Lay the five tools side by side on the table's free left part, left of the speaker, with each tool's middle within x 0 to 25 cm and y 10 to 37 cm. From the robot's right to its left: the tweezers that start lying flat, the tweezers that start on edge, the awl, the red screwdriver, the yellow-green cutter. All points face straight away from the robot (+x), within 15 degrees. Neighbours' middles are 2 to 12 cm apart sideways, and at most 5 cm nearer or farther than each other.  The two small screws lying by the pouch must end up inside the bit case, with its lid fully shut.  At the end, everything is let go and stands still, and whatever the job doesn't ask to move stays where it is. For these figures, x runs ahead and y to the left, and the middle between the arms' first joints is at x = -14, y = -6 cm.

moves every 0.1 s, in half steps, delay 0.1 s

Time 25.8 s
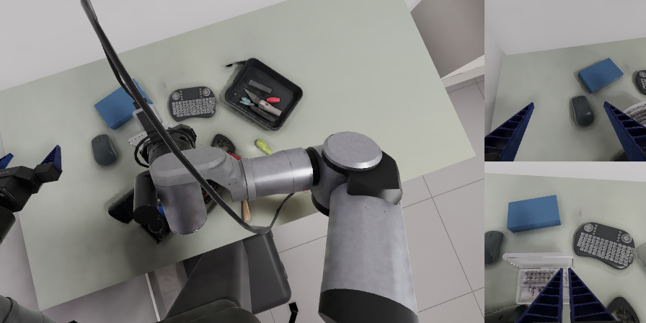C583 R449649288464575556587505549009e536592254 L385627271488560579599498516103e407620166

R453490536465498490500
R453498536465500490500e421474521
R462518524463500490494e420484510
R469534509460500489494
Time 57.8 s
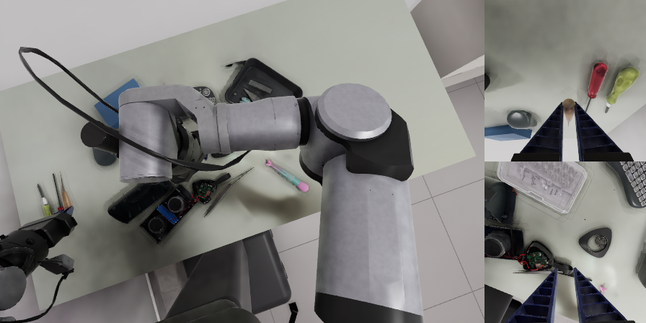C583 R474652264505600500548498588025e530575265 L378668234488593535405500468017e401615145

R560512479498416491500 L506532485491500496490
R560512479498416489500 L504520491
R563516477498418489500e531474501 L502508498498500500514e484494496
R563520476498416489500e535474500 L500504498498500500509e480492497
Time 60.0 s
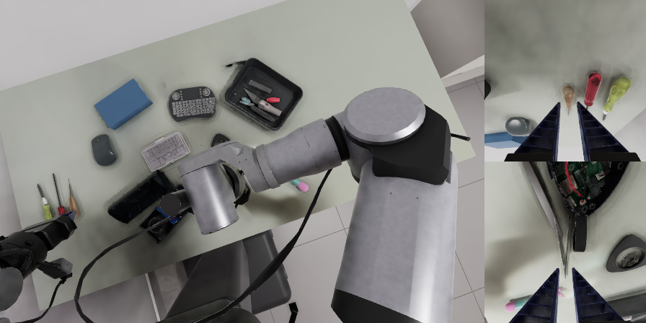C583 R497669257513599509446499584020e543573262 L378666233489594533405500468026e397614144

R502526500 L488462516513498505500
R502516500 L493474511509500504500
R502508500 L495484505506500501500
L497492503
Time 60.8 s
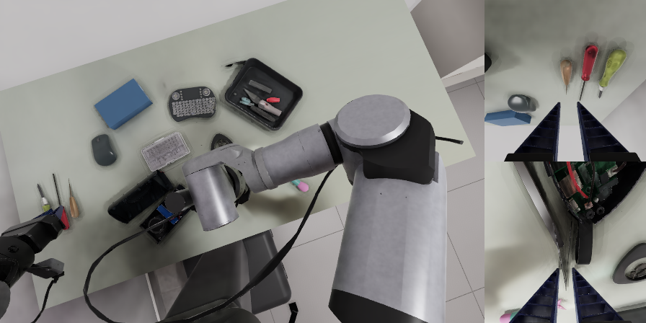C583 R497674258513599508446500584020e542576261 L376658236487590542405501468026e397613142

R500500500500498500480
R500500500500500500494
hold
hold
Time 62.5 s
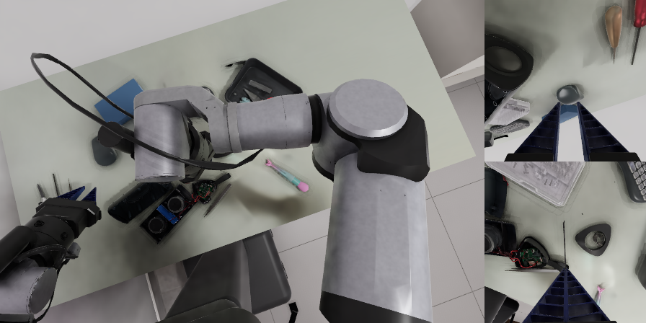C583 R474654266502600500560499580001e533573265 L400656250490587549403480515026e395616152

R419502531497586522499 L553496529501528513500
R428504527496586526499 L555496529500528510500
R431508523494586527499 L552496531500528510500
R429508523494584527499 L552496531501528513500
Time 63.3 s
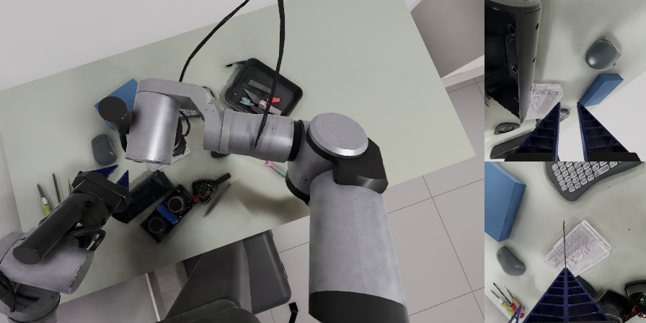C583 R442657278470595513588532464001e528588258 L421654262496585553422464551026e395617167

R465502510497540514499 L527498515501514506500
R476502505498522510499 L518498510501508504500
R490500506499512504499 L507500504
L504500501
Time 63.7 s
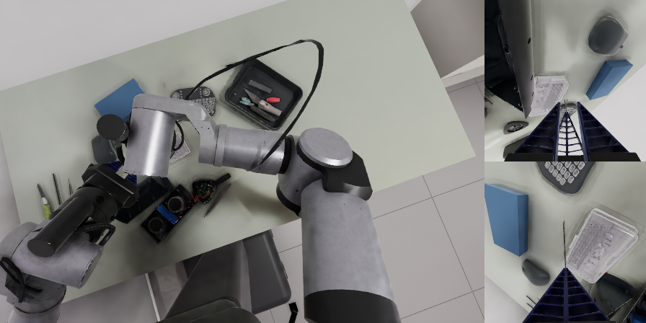C583 R436657279466592519572539443001e526593255 L425654265497584554428461558026e395616172

hold
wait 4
L511510517
L519520533
L521522536
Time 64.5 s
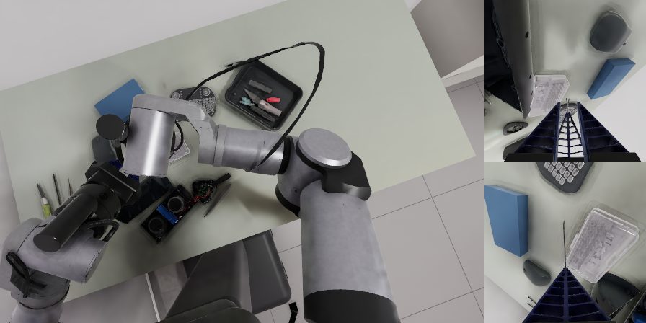C583 R436657279466592520571539442001e525593255 L427655267497584554429461558026e396617174

L516520530
L512514521e493494523
L508508512e485492519
L501504506500502500474
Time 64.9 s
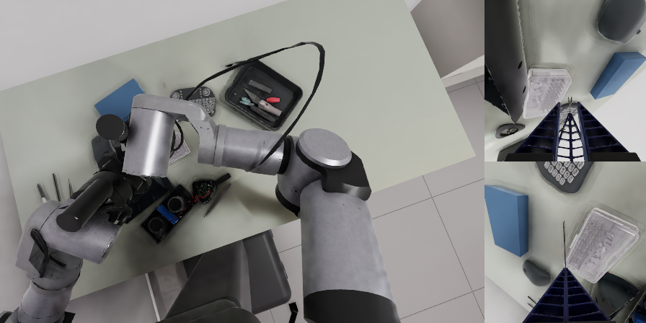C583 R436657279466592520571539442001e525593255 L430658273497584554428461558026e398616179

L500502502498500500474
L496500501500500500488
hold
hold
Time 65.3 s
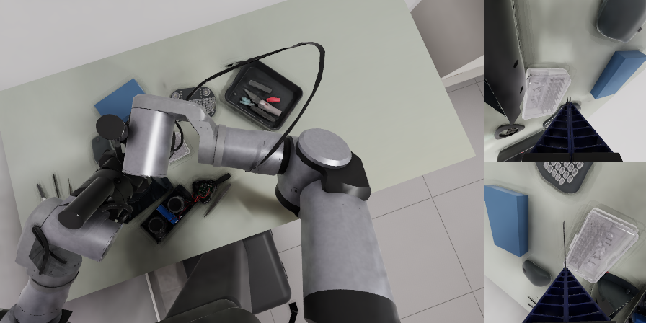C583 R436657279466592520571538442001e525593255 L430659273498584554429461558002e397616180

hold
R500500500500500500521
R500500500500500500521
R500500500500500500513
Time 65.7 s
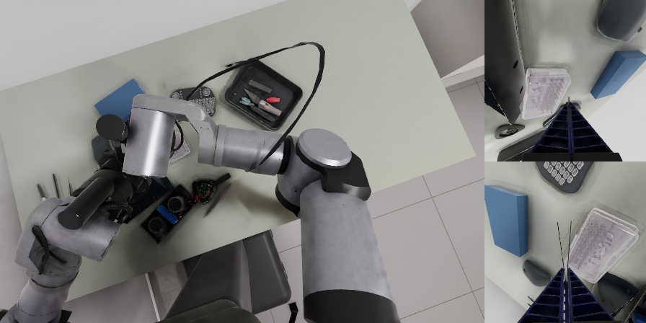C583 R436657279466592520571539442014e525593255 L430659273498584554429461558002e397616180

hold
hold
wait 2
R509476490 L488502491499492496499
R517454479 L475502482499484494499
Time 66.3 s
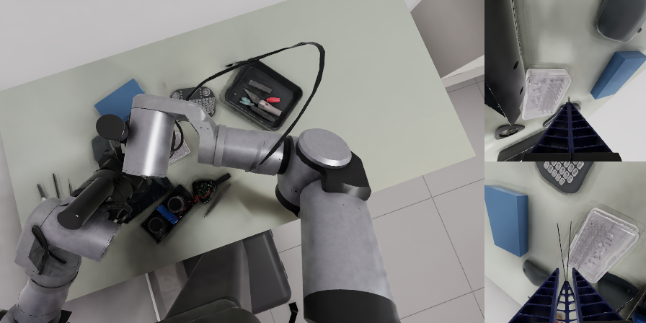C583 R436657279467592520571538441021e526593255 L430659273498584554428462558002e396616179

R523460472504462493500 L452504466498470489499
R528476469506428481500 L437504455498460483499
R540490470508420475500 L417504442497448479499
R547496466506418475500 L404504435498440475499
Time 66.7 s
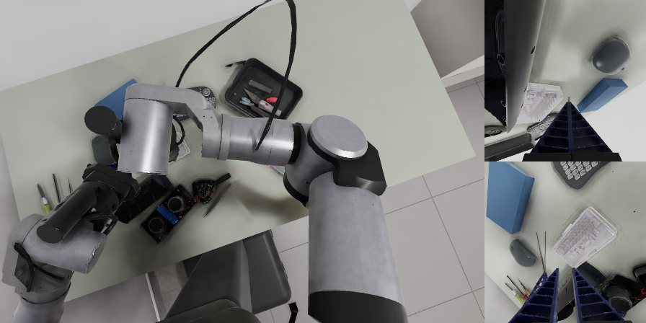C583 R442650273469595511590533472021e528587259 L419659265494586551412471538002e396617170

R549502466506420475500e487478513 L399506432498438475499
R544502469505420477500e479482512 L399508430498440475499
R541504464505418477500 L403510431498440475499
R542504469508418475500 L403512431495438476499
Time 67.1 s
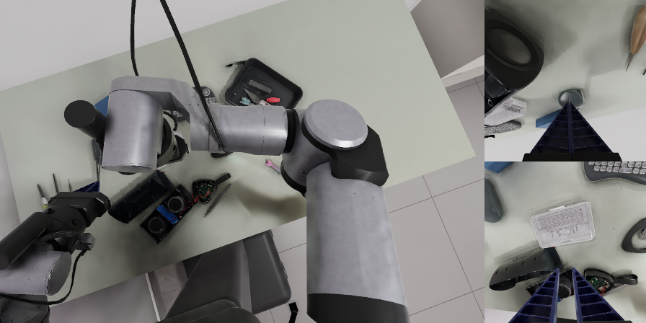C583 R451650266484599500593515533021e525581262 L398661251488588545401489496002e398617155

R543504467506416475500 L436530438490456481499
R541504466505416477500 L465546447485474486499
R543508465506416483500 L491550461486488491499
R543510463505414489500e504470511 L502546474487496495499
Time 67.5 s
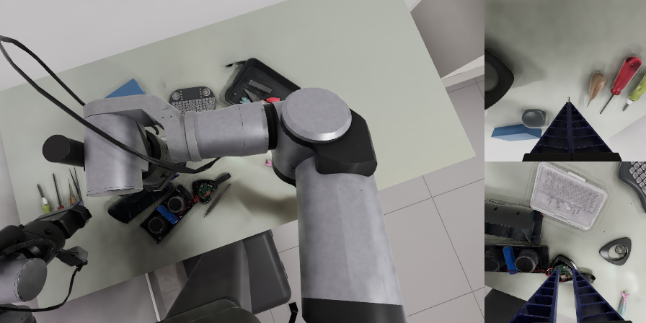C583 R460651259500600500556499583021e520576264 L386667239488593535405499469002e400616148

R545510465507414489500e506466512 L508534483491500496499e486496499
R544510467507412489500 L508520492e482494498
R547514464505412489500 L500508498498500500514
R550514462505414489500 L502504498498500500513
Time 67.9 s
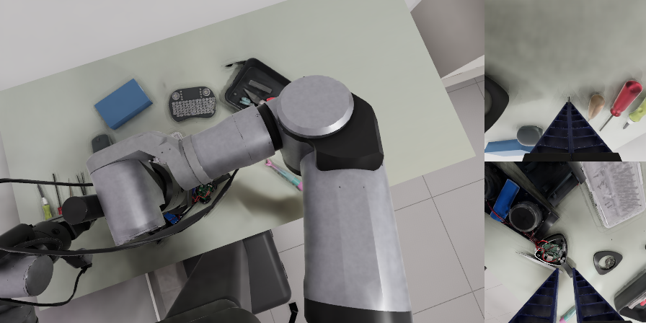C583 R469653252506600507494493600021e520572266 L387673236490595530405500468003e398616148

R548516462504412491500 L500500500500500500508
R547520464504412491500e503482505
R540528468504436491496e497488503
R532532477504456493500
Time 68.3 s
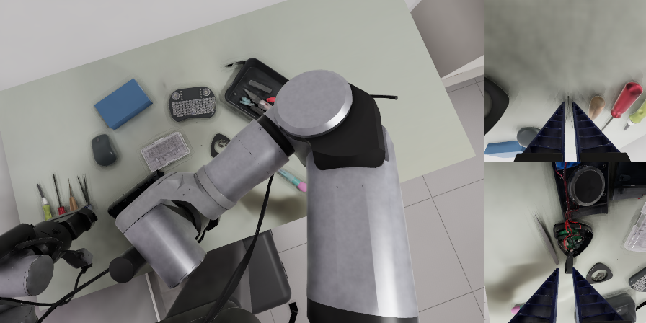C583 R478657245505599515436492577020e522570267 L387673236490595529405500468013e398616148

R521532482501478496500 Le487496501
R516530485 Le485496501
R510518492
R507508497
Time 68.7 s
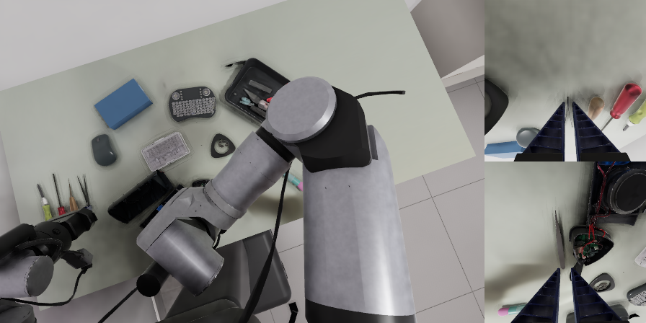C583 R481662242505598517426493567017e521572266 L387674235490595529405500468013e397615147

hold
hold
hold
hold
hold
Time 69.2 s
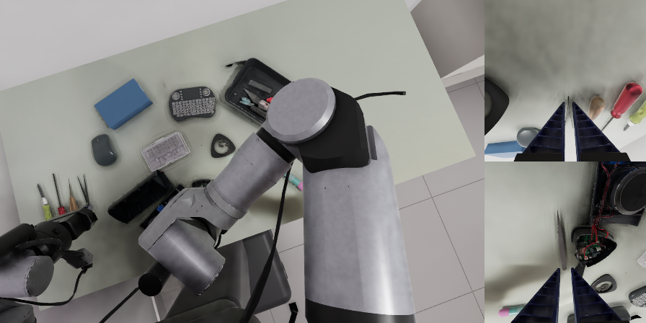C583 R482663242505598516426493567017e521572266 L387674236490595529405500468013e397615148

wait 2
R500512498500496500500 L500484502
R503524497500492500500 L500468502
R505536495500492500500 L493452513508500502500
R503542497500494500500 L487442520515500506500
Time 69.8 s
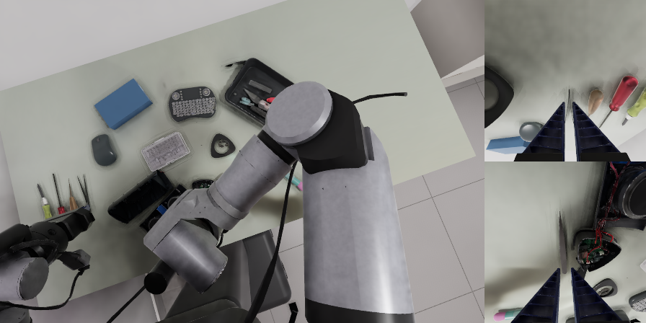C583 R482667242504598517424492564017e522574265 L387669236490595530405500468013e396615148

R503534497 L486450517517498506500
R502524498e515530487 L489462514513498505500
R500514498e519528488 L492476508507500504500
R500508498 L493486505505500503500
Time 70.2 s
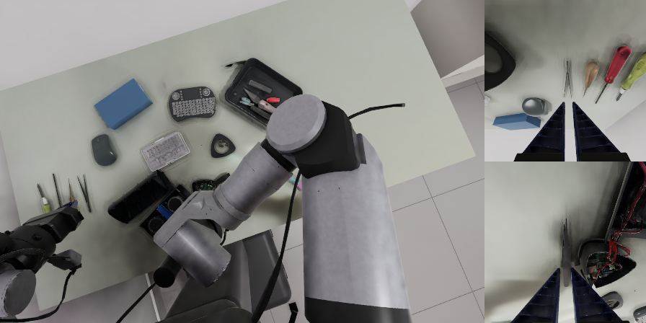C583 R483673241505598517422493562017e523579264 L385660240487591540405500468013e395614147

R498502502 L496494501
hold
hold
hold
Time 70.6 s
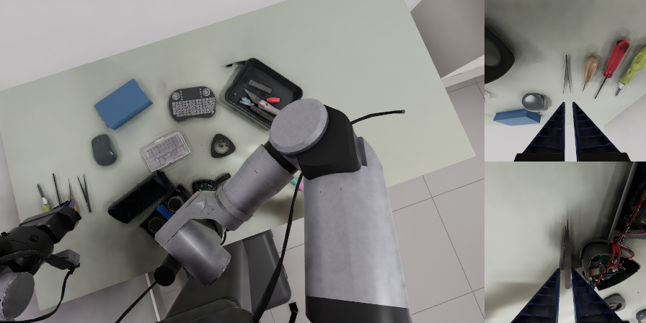C583 R483674241505598517422493562017e524580263 L385658241486590542405500468013e395614146

hold
R498502502495500495492
R498504502489500487492
R495502503494500492486
R492502506500502500490
R498500500500500500492
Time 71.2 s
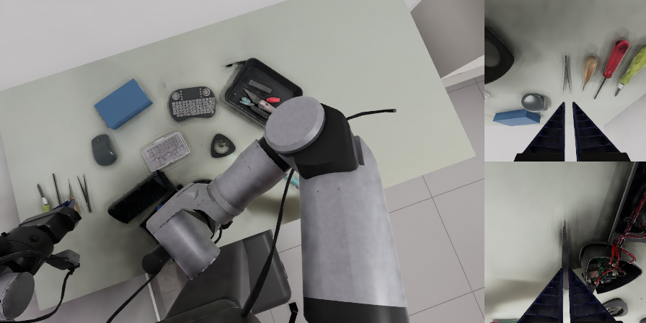C583 R482674241510599512422500563009e522579263 L385658241486590542405500468013e395614146

R498500500500500500492
R500500500500500500492
R500486500 L507498506500506502500
R500472500 L514498509501510504500
R498448502502516502492 L527496518503518507500
R498432500501534504492 L538496523502524509500
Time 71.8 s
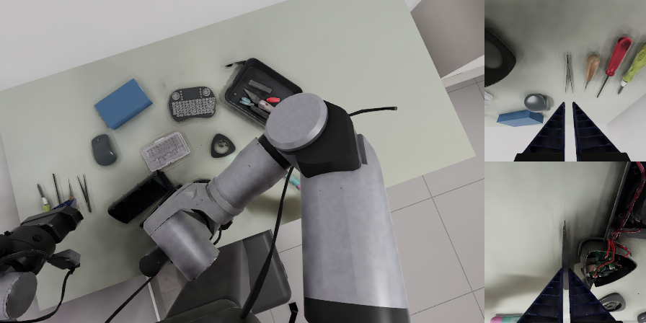C583 R483670241511599512424500565009e522578264 L387658242486590542404498473013e395614147

R488430506500560508492 L539494525502526511500
R483434511499580512492 L542494524500528510500
R463454528499586512492 L539494525502528511500
R445472543498588510492 L539496525502526511500e503506521
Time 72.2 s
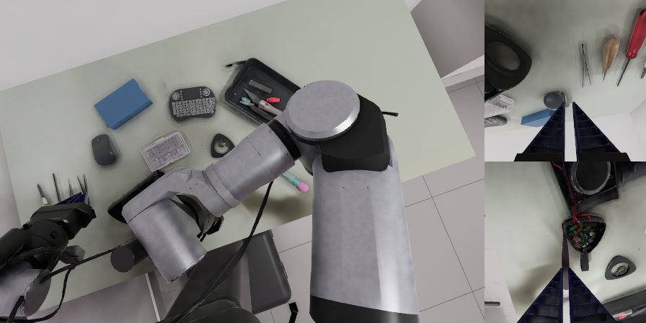C583 R480657243509599507464497593009e525574265 L395657246488588545401490492013e393614150

R436486553500590510492e483490504 L540496523500526510506e507508524
R434494555500588510492e479492503 L542496524500524510506
R433496559500586510492 L540496523502524511500
R433496559500590510492 L542496524502526511500
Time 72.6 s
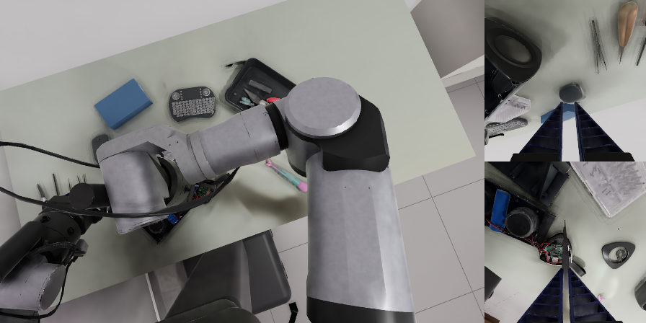C583 R467654253504600501530497595009e522573266 L402656251489587548402482510018e393615155

R442500548494588515492 L540496523502526511500
R447504541493586521492 L540496523500526510500
R454506539493586523492 L538496523500526510500
R454506539493586523492 L538496523502526511500
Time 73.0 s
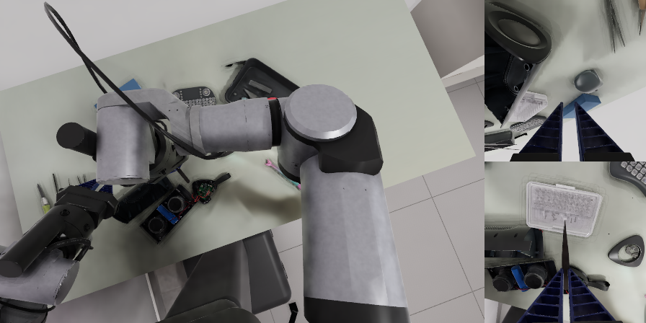C583 R454654263491600499583508556009e522576264 L410655256492586550407475528018e392615160

R456506539493586523492 L538498523502526511505
R456506539494584525492 L538496523500526510505e507504530
R457508537494584525492 L538496523500526510500e509504533
R457508533492582525492e507552469 L542496524502526511500
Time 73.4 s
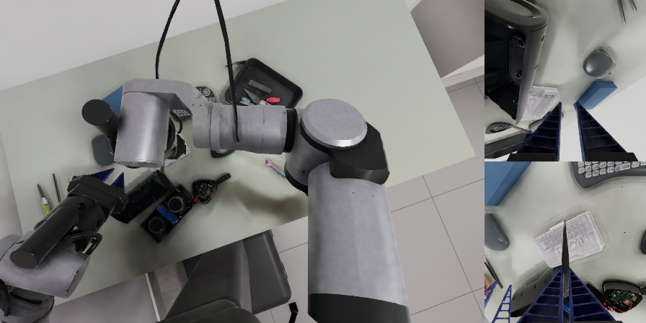C583 R444656273474596507596526493009e526583261 L418654260494585552417467545023e392615167

R461506526493568521492e499550469 L536498521502522511500
R467504519494558517492 L531498517501518506500
R476502515497540512492 L520498513499512504500
R484502507498524508492 L514498509501508504500
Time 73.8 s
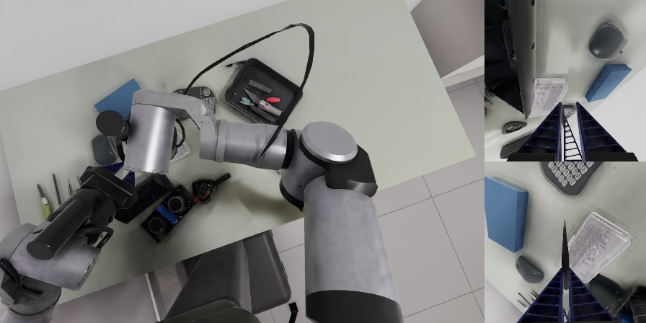C583 R437657279467593518577537448009e526591256 L424654264497585553426462556023e392615172

R491500502499510504492 L509500504
R497498497 L506500501
hold
hold
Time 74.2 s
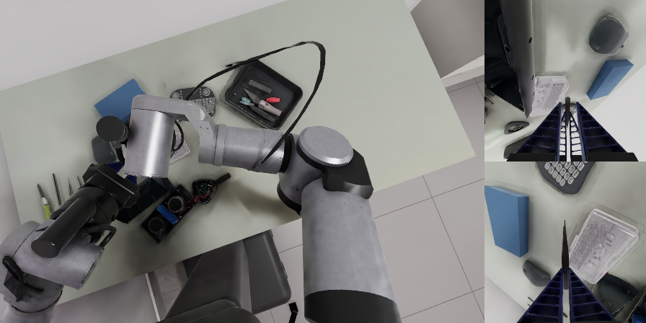C583 R436657280466592520572539442009e526592255 L425654265497584554428461558023e392615174

L510510519
L521522536
L520524537
L517522533
L511514523
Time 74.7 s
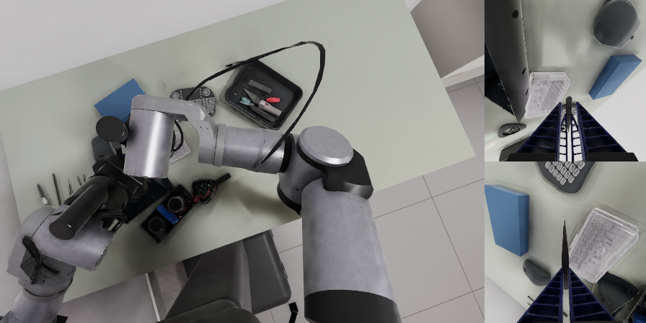C583 R436657279466592520572539442009e526592255 L429657271497584554429461558023e395616178

L509508514
L505504507500500500476
L502502502500500498476e490496506
L502500500500500498490e490496506
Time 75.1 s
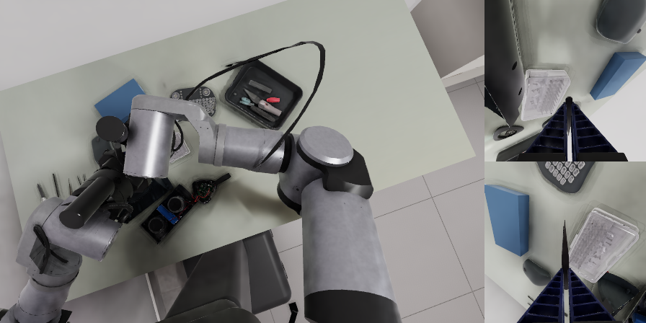C583 R436657279466592520572539442009e526592255 L430659274497584554428461558009e396616180

L500500500500500500492
L500500500500500500492
L500500500500500500492
R500500500500500500514
R500500500500500500514
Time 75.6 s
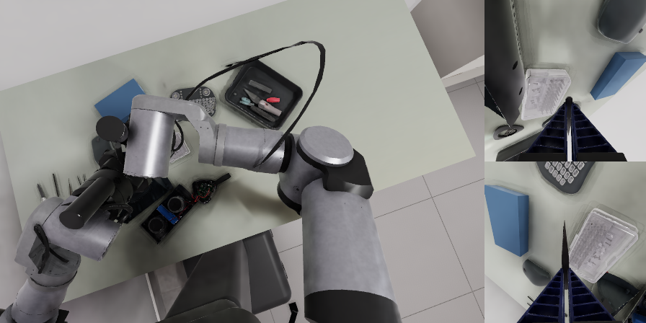C583 R436657279466592520572539442010e526592255 L430659274498584554428461558008e395615181

R500500500500500500510
hold
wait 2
R506480493 L490500491498492498492
R511462488 L479502485497484493492
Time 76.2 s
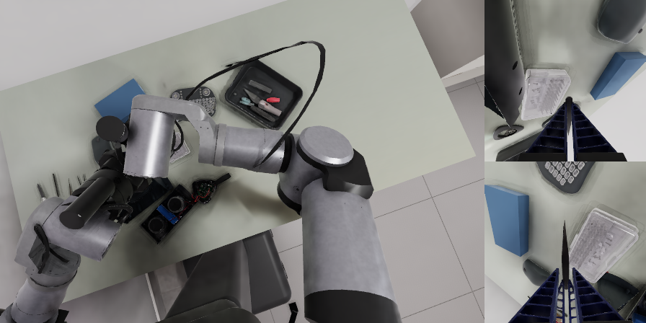C583 R436656279466592520572539442021e527592255 L430659273497584554428462557008e395615180

R542454504 L458502470499470487492
R571454520 L442504458498460483492
R588468537 L429506445497450479492
R587480541 L418506438498440475492
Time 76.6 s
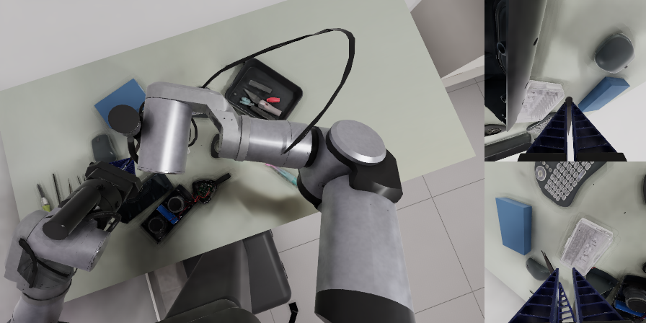C583 R447648281466592520572539442021e536588257 L421660267494586551412471538008e396617172

R577488538e561490485 L413508433498438475492
R563490531e547494484 L413506433498438475492
R543494518 L417510432496438474492
R529494515 L419514432496438474492
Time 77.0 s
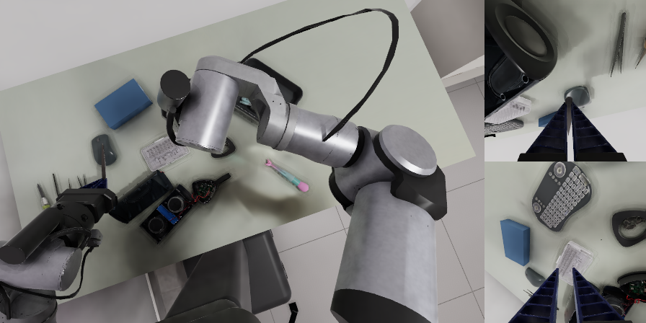C583 R461645288466592520572539442021e548585254 L403661253488589545401489494008e399618158

R513498505 L447532443490458481492
R505500503 L474548451484478488492
L494550464486490491492e486494491
L502544472487496495492e481494494
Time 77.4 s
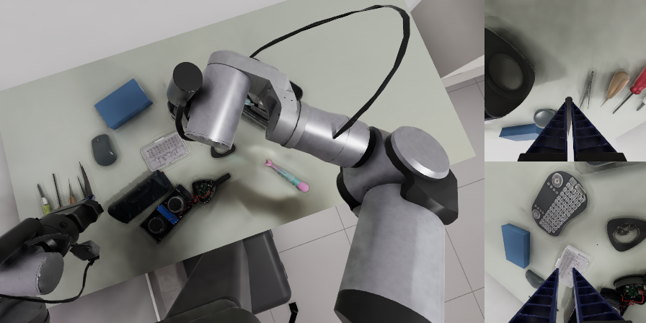C583 R464645289466592520572539442021e550584254 L394668242489593535405500469008e402617152

L502530482490500498492
L504518491
L499508496498500500514
L499504496498500500510
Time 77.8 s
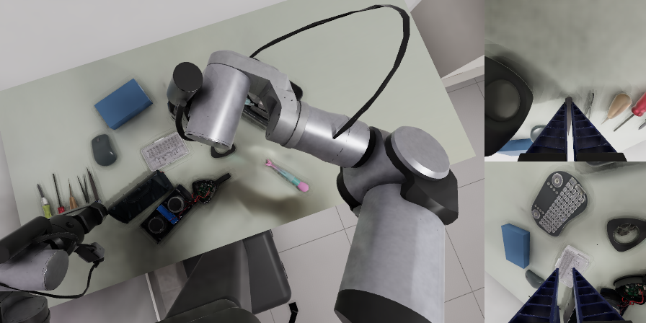C583 R464645289466592520572539442021e550584254 L394673239490595530405501468009e399617151

L498502498500500500506
hold
hold
hold
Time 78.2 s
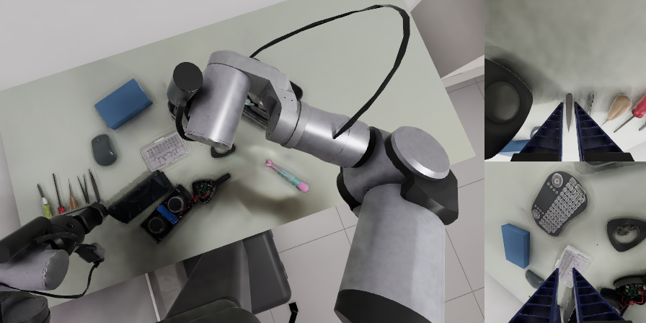C583 R464645289466592520572539442021e550584254 L394674239491595530405501468018e399617151

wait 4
L500484500
L500468500
L494450515509500504500
L490440524517500506500
L491448522518500504500e483494492
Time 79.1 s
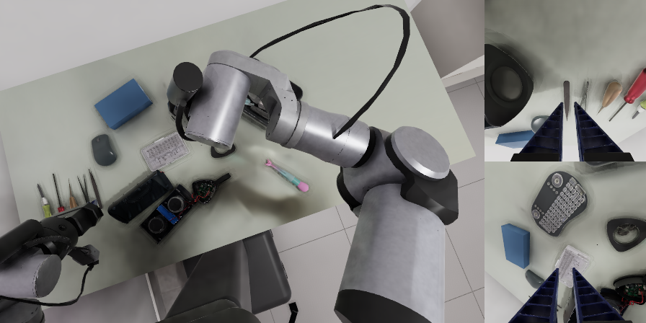C583 R464645289466592520572539442021e550584254 L393667240489594533405500468018e399617151

L492460519514500503500e485494493
L497474512510502502500
L498482508506500501500
L499492504
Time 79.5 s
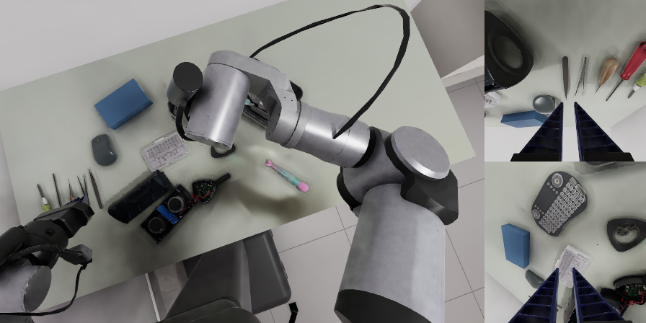C583 R464645289466592520572539442021e550584254 L392659243487590541405500468018e397616150

L501496504
L502498502
hold
hold
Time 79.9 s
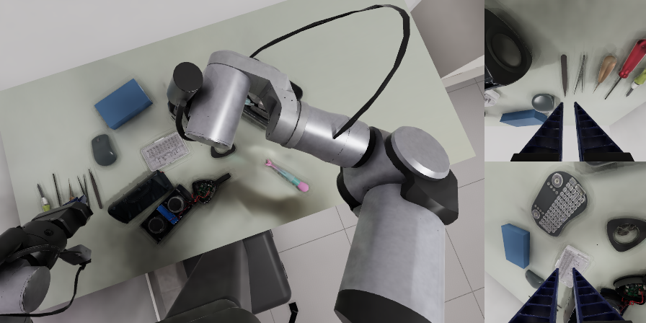C583 R464645289466592520572539442021e550584254 L391659243486590541405500468018e397616150

hold
hold
hold
hold
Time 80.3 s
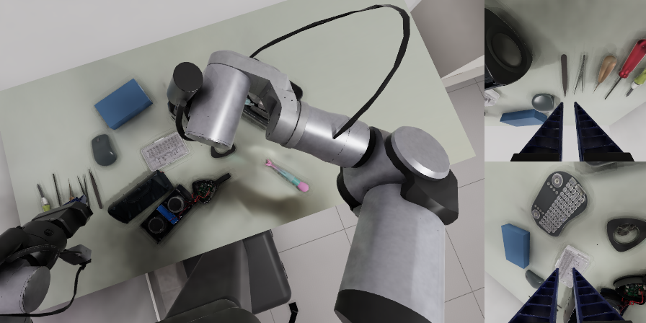C583 R464645289466592520572539442021e550584254 L391659243486590541405500468018e397616150

hold
hold
hold
hold
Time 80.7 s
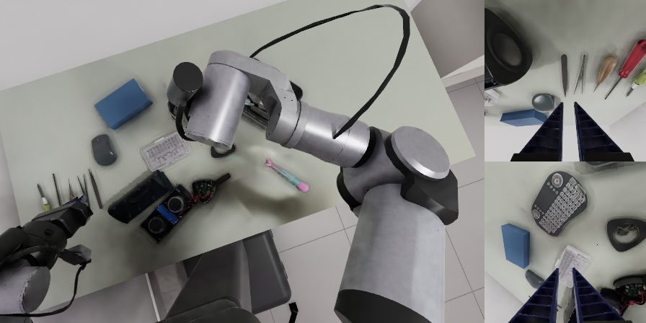C583 R464645289466592520572539442021e550584254 L391659243486590541405500468018e397616150

hold
hold
hold
hold
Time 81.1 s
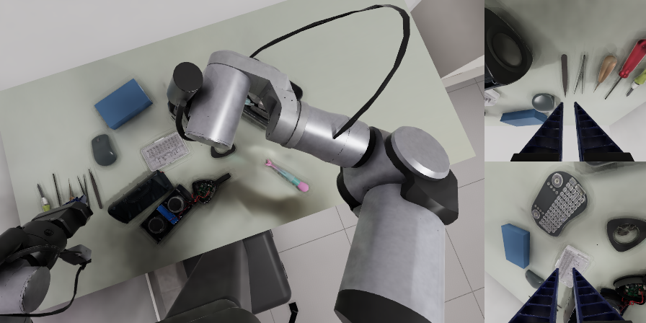C583 R464645289466592520572539442021e550584254 L391659243486590541405500468018e397616150

done
